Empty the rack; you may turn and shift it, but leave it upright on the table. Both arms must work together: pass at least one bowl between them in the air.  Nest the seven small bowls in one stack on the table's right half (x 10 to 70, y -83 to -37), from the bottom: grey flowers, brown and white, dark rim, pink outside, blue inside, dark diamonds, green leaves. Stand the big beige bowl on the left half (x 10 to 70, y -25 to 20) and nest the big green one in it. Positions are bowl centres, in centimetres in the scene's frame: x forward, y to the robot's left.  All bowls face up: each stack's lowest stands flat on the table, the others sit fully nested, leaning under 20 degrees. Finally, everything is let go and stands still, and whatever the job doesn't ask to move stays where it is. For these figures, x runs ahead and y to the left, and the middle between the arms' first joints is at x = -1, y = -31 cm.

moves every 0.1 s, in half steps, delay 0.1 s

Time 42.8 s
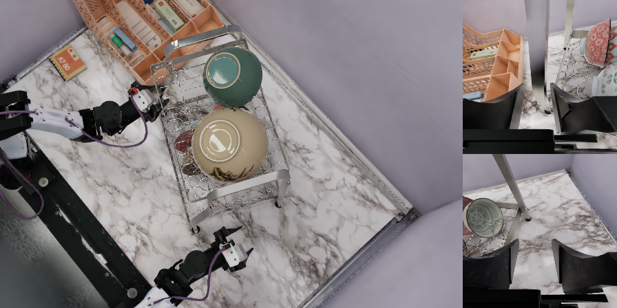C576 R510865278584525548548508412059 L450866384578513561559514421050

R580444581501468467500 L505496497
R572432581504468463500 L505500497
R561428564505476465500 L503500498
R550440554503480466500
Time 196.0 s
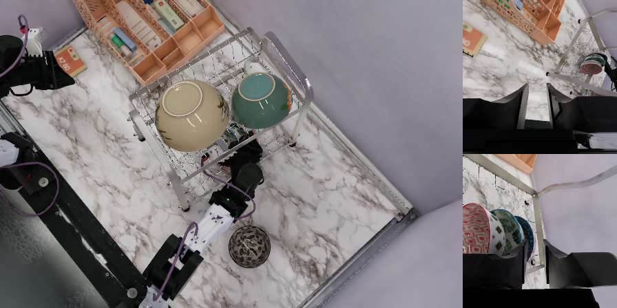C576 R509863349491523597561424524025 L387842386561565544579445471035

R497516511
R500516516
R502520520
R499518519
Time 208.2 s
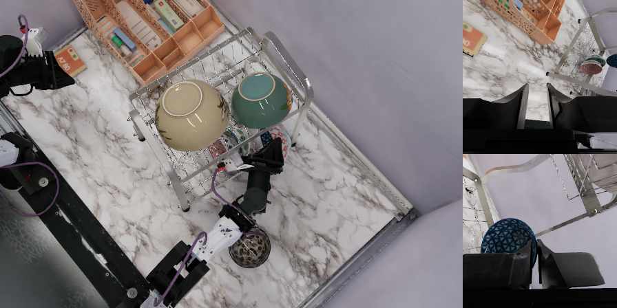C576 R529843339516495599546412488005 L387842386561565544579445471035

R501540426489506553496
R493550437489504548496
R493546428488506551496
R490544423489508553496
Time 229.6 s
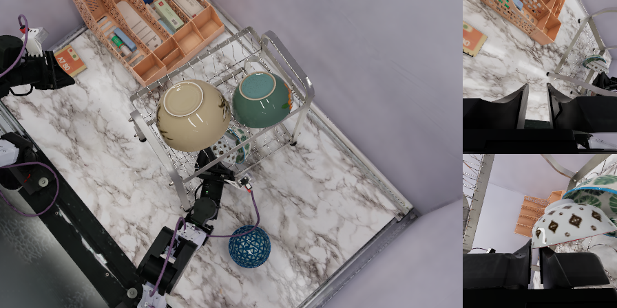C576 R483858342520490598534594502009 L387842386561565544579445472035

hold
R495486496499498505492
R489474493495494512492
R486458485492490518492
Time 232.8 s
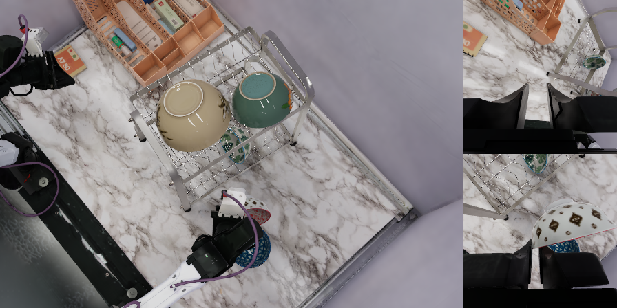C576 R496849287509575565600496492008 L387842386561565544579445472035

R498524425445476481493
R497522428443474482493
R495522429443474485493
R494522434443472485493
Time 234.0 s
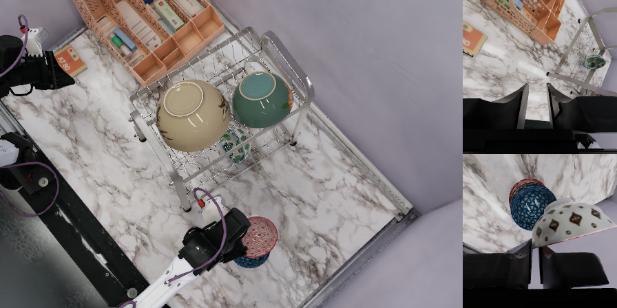C576 R504852268531593520586464537008 L387842386561565544579445472035

R487534454450486501493
R490534455446486499493
R494528455441484495493
R495528459436480489493
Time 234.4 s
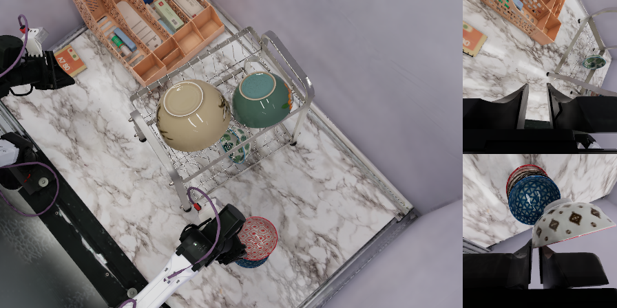C576 R504853265536593510580464549008 L387842386561565544579445472035

R497526460434478485493
R500522461433480484493
R503514461432480479493
R502510464444488487493
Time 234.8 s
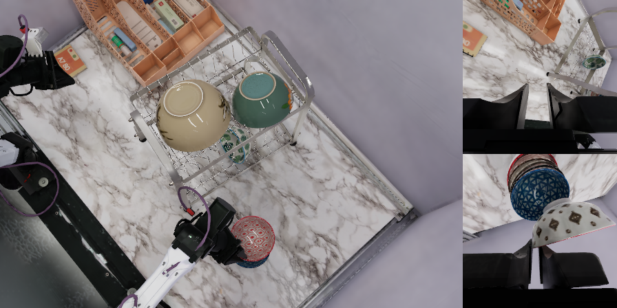C576 R504855264545589496569468565008 L387842386561565544579445472035

R500508468456494491493
R500506468466500497493
R498508469470502501493
R493512472471502503493
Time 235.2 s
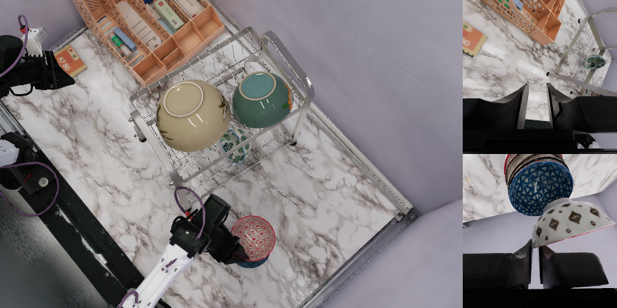C576 R506854263551585490564470571008 L387842386561565544579445472035

R492514470472502504493
R490512471475502505493
R488508472480502505493
R489502477484502505493
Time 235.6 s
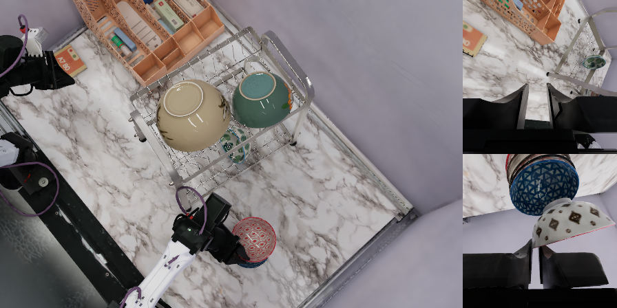C576 R506856262551584484564475573008 L387842386561565544579445472035

R491500484490502503493
R492502491495502503493
R496502498
hold
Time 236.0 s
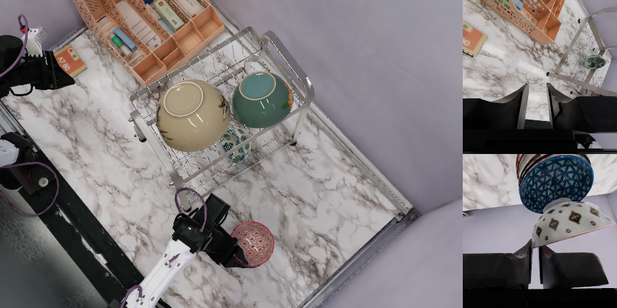C576 R505856260550584479564481574008 L387842386561565544579445472035

hold
hold
hold
R501524509510500497493
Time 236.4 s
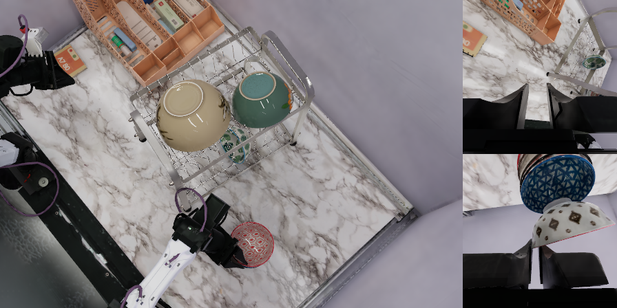C576 R505856259549584478565481573008 L387842386561565544579445472035

R502548515517500493493
R500566516517500493493
R500564516518500492493
R504548519518500492493
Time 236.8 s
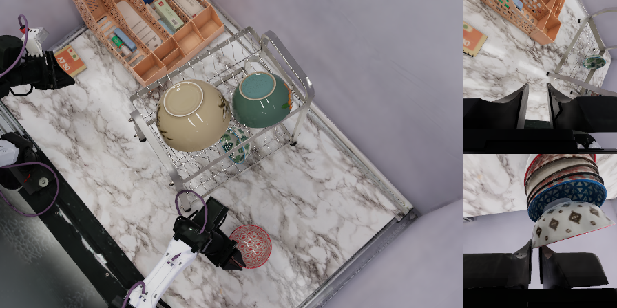C576 R503864259549584478565482573008 L387842386561565544579445472035

R506540518517500493493
R505528513513500495493
R503522510510500497493
R502514508508500498493
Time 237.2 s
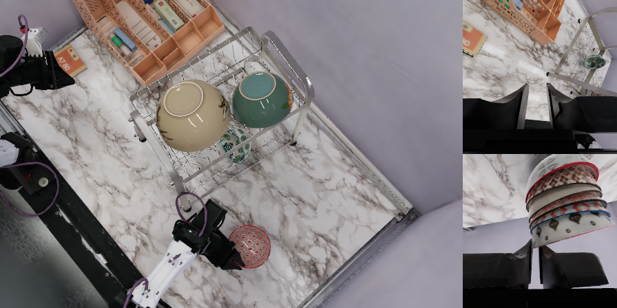C576 R503871259551584480565478573008 L387842386561565544579445472035

R501512506507500500493
R501510506507498500514
R499510505506498503513
R499510505506498503512
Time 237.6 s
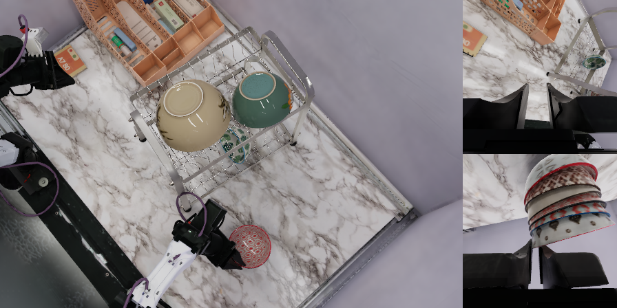C576 R504871260552583481565476572014 L387842386561565544579445472035

R498508504505498504500
R492488502
R487466505
R488446507506496506524
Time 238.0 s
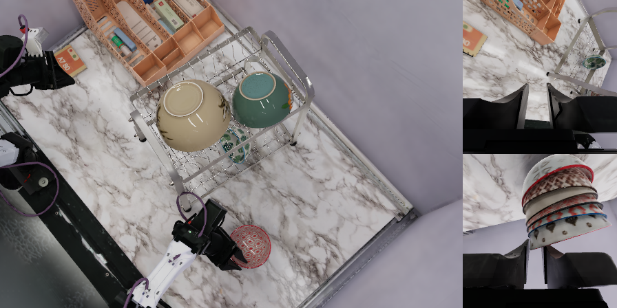C576 R504872260553583482565475572020 L387842386561565544579445472035

R493430511510498506524
R510428524523494508518
R523434531532492511500
R538442541542486513500
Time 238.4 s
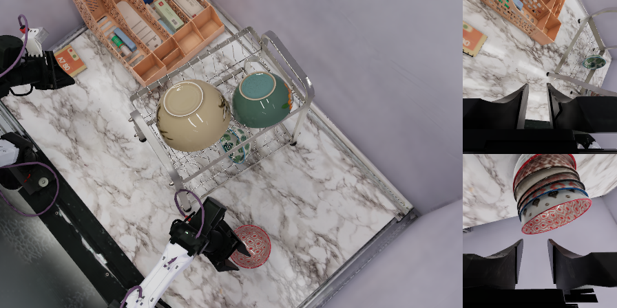C576 R505863263553584488564470571044 L387842386561565544579445472035

R549444548546480512500
R551448568552474509500
R555448586557470506500
R557454601559470503500
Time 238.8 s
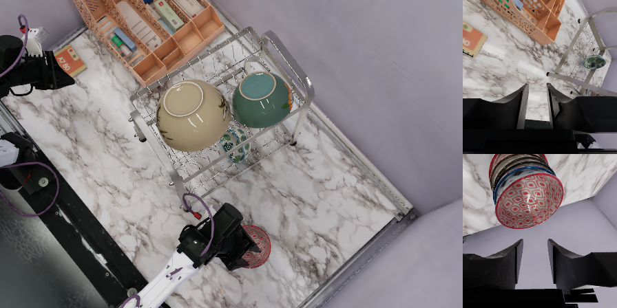C576 R512856266548587506564460566044 L387842386561565544579445472035

R558462612559470503500
R545476597547474501500
R542482600545474502500
R541480603548476500500
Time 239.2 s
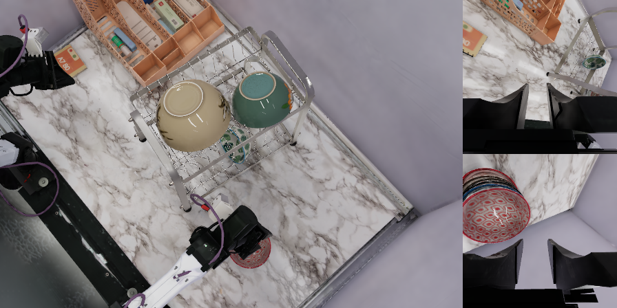C576 R518854276545584529559447561044 L387842386561565544579445472035

R540478597546478499500
R541478603549478497500
R541474610551478496500
R538474601548480495500
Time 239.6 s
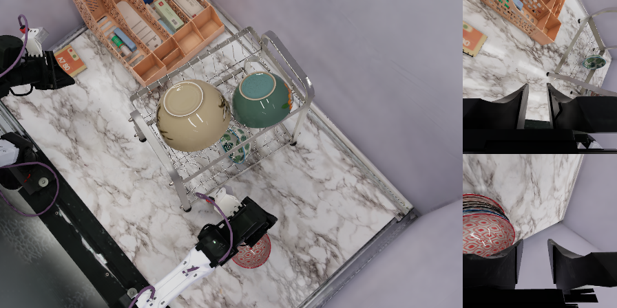C576 R523855287541579546555438556044 L387842386561565544579445472035

R534478605551482496500
R528480608554482497500
R521482596549482497500
R506496603548480500500
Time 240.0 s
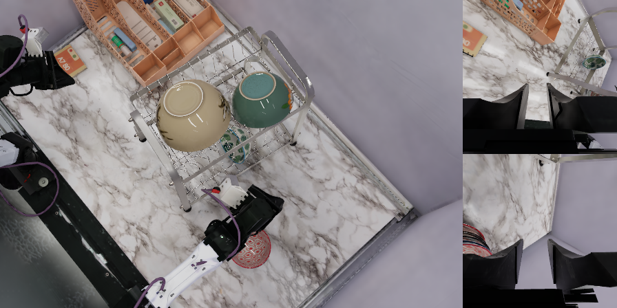C576 R528855299539568562551427547044 L387842386561565544579445472035

R495500607550478499500
R491496596546480499500
R475496600547478501500
R464490602549476501500
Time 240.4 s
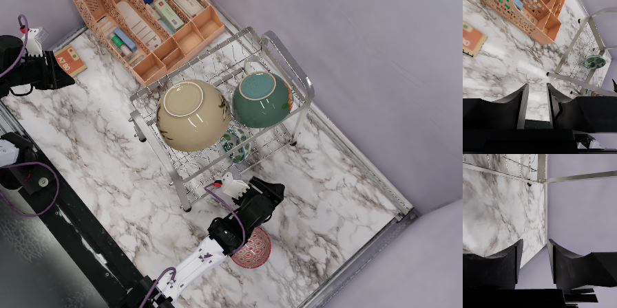C576 R528859310535556575549421537044 L387842386561565544579445472035

R464488590545478502500
R451488591545476506500
R445482588545474511500
R446478578541476511500
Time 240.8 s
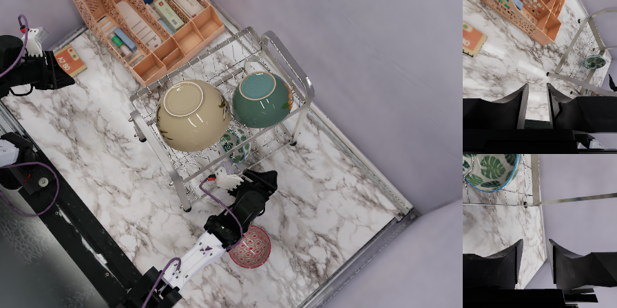C576 R523861320529544585548417527044 L387842386561565544579445472035

R434478578539474515500
R428476572538474517500
R429476565533474518500
R432482558529474518500
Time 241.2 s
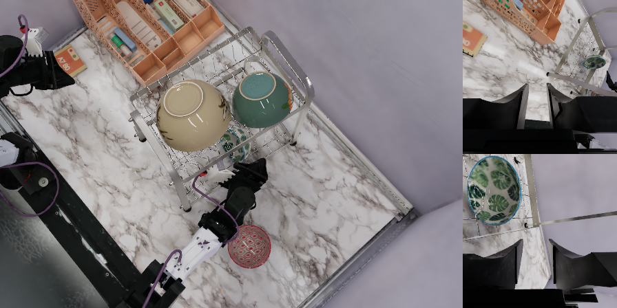C576 R515860330519532593552416518044 L387842386561565544579445472035

R443484549525478515500
R449488544520480514500
R456492535516482512500
R467498531512484509500
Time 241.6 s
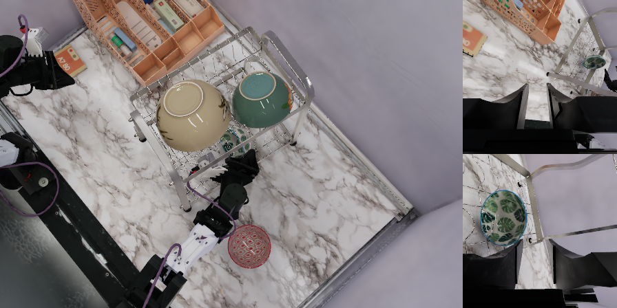C576 R508859335511524596556419514044 L387842386561565544579445472035

R476504526508488507500
R479510524506488506500
R480512521506490506500
R480510521505490504500
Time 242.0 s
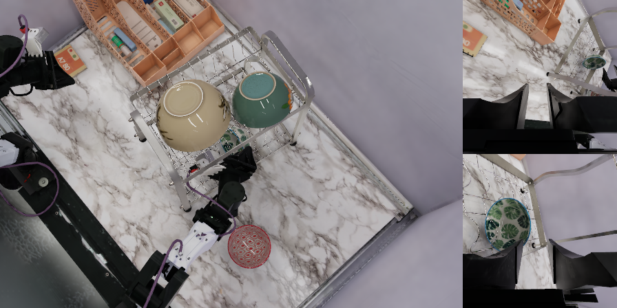C576 R506861338508523597559420514044 L387842386561565544579445472035

R483508522506490503500
R483508519505490504500
R484504516505490501500
R486498515505490501500
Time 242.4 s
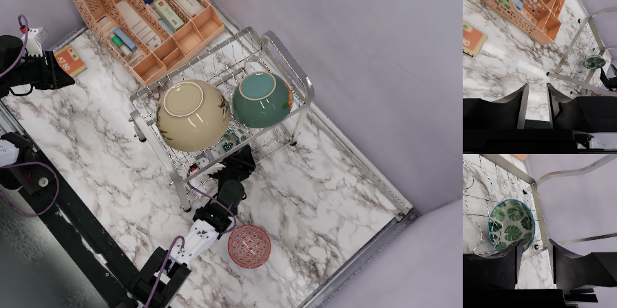C576 R505863339507523597560421515044 L387842386561565544579445472035

R485492514505490501500
R485494514505490501500
R485494514505490501500
R486494513505490501500
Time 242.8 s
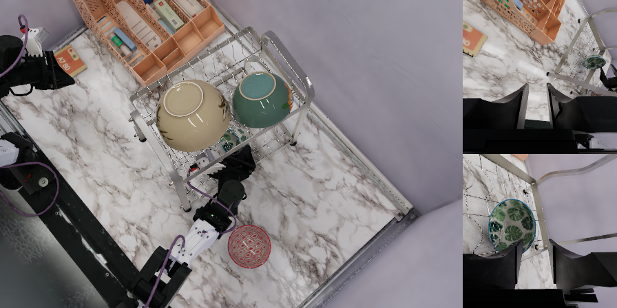C576 R505863339506523597560421515044 L387842386561565544579445472035

R488494512504492500500
R492492509504494500500
R497490506
R500490504
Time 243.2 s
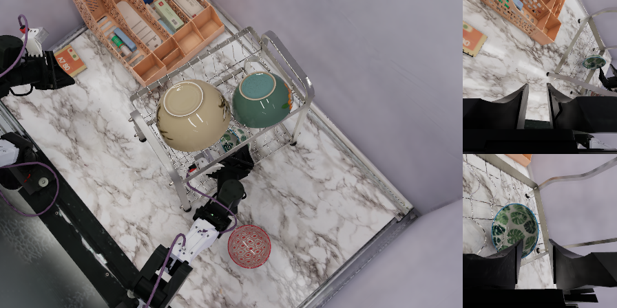C576 R503864340503522598560422516044 L387842386561565544579445472035

R504494502
R505496501
R505496501
R504496500
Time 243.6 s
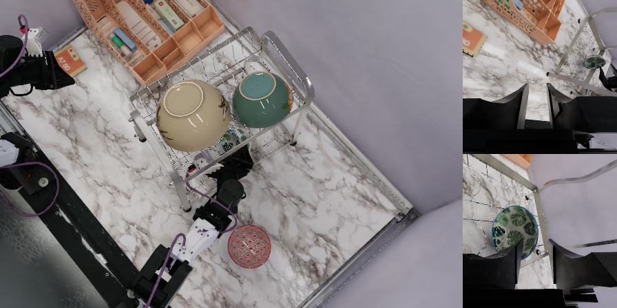C576 R503863341502521598560421516044 L387842386561565544579445472035

R504496500
R504496500
R504498500
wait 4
R499506503500504500500
R497510506
R497512511501504497500
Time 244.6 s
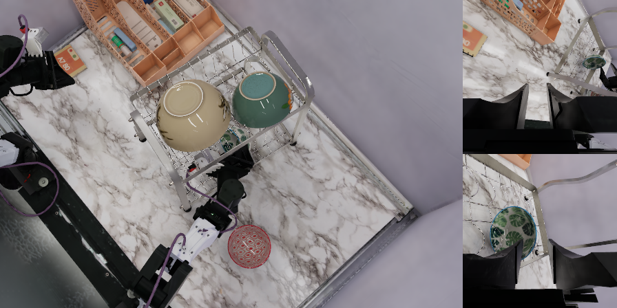C576 R503863341502520598559421515044 L387842386561565544579445472035

R496514516
R498512520
R501506522
R505500525
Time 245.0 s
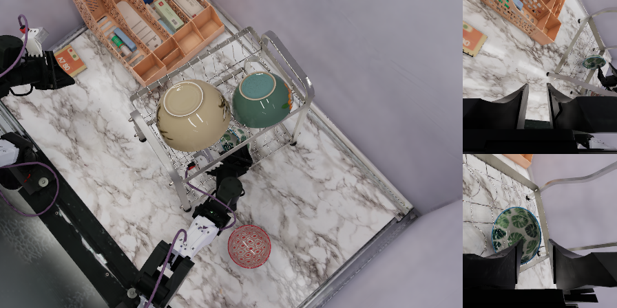C576 R502865343502521598560421515044 L387842386561565544579445472035

R505496525
R501496518
R501498518
R501498518
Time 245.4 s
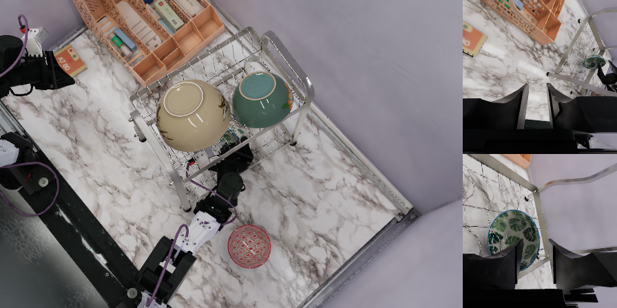C576 R503866346503521598559421515044 L387842386561565544579445472035

R503498517
R503500517
R501502518
R499502514
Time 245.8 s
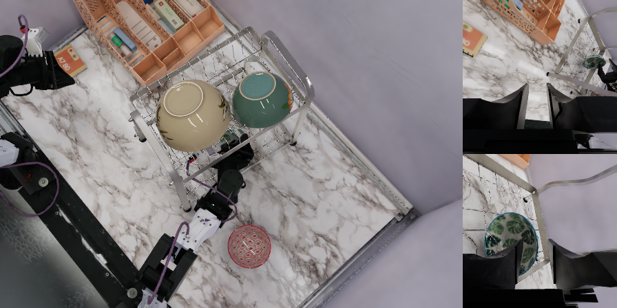C576 R504865348503520598559420514044 L387842386561565544579445472035

R499502510
R498502504
hold
hold
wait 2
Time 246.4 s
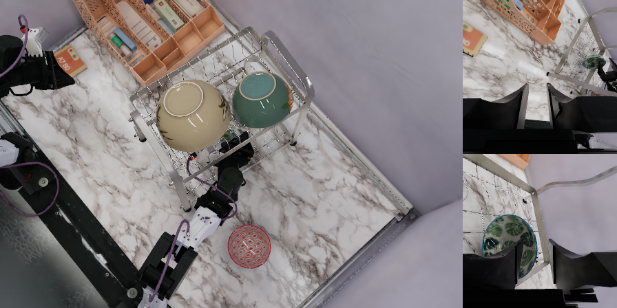C576 R504865349503520598558420514044 L387842386561565544579445472035

hold
hold
hold
hold
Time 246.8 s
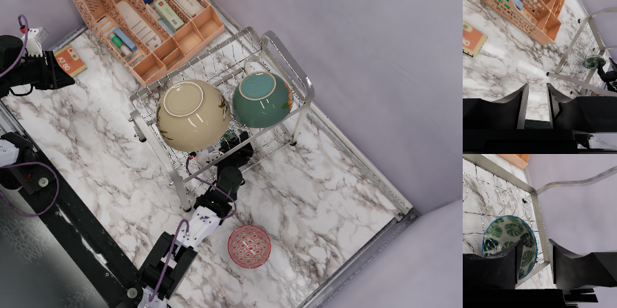C576 R504865350504520598559420514044 L387842386561565544579445472035

R500502500500502500460
R500502500500502500460
R500502500500502500469
R498502501500500500495
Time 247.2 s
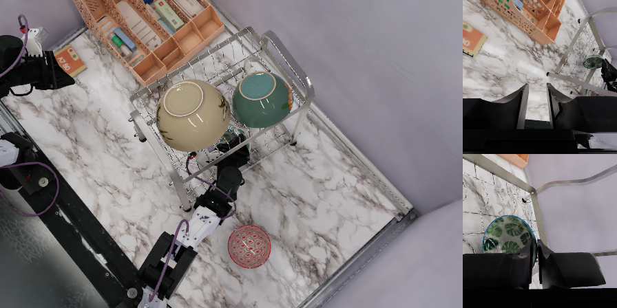C576 R504865350504520598559420513006 L387842386561565544579445472035

R498502501500500500495
R498502501500500500495
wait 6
R497500499501500495495
R496498500503498489495
R494496501504498484495
R491496501506498478495
R491494501509498472495
R488492500510498466495
R489492502511498463495
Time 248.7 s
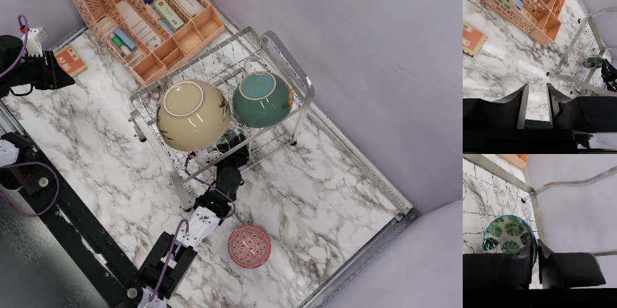C576 R503865350505518598556418513006 L387842386561565544579445472035

R489492502511498463495
R491492501511500463495
R488498500508498465496
R488498500507500468497
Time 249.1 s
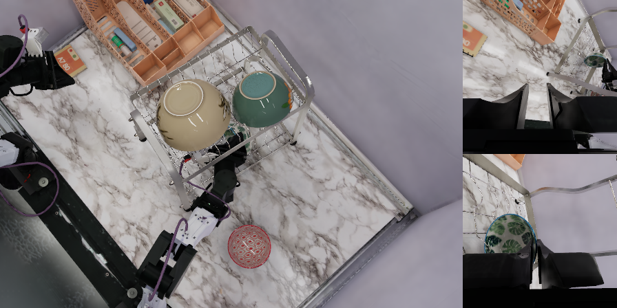C576 R503863350506513599546411509004 L387842386561565544579445472035

R491496501509500467497
R493494500509500467497
R494492497508500470497
R499490494506502474497
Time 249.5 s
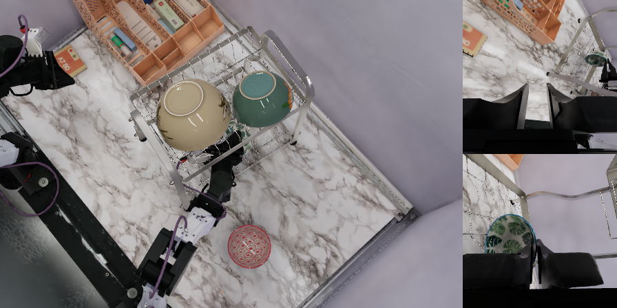C576 R502862351506510599536407507004 L387842386561565544579445472035

R501486495506502478497
R506482494505502481497
R509478495506502483497
R510474497507502484497
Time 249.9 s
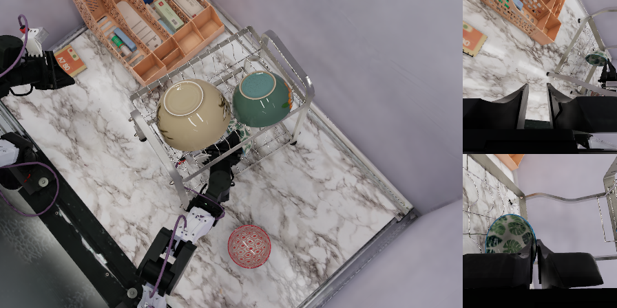C576 R501861351506509599530405507004 L387842386561565544579445472035

R510468497506502487497
R512464497506502487497
R513458499508502486497
R513458499508502486497
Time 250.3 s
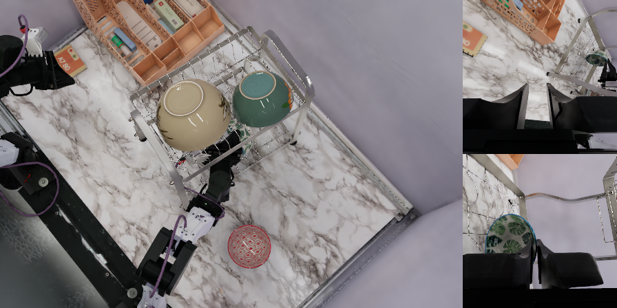C576 R501861351506509599530405507004 L387842386561565544579445472035

R512460497508502486497
R511460498508502486497
R511460498508502486497
R511460498508502486497
R512460497508502486497
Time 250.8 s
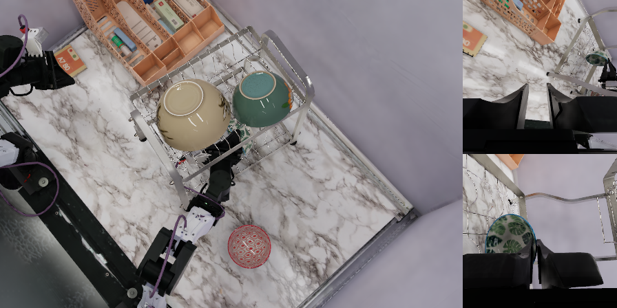C576 R501861352506509599529405507004 L387842386561565544579445472035

R510462497509502488497
R506462499508502491497
R504464500509502492497
R503464498508502493497
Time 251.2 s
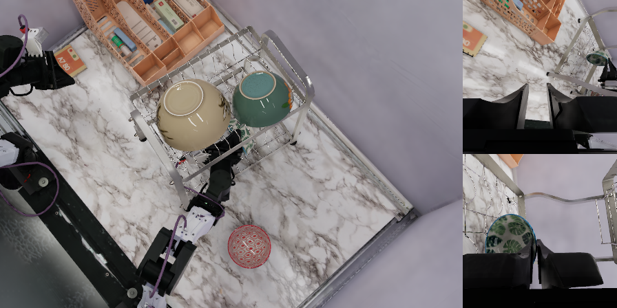C576 R502861352506509599526404507004 L387842386561565544579445472035

R502466499509500495497
R502470499507500496497
R502480499506500499497
R502490499
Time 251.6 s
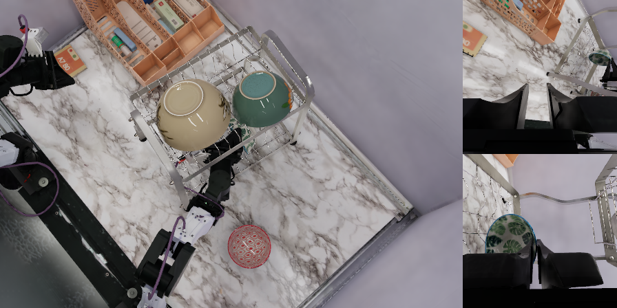C576 R502857352507507600524403505004 L387842386561565544579445472035

hold
R502504499
R500504500
R500506500
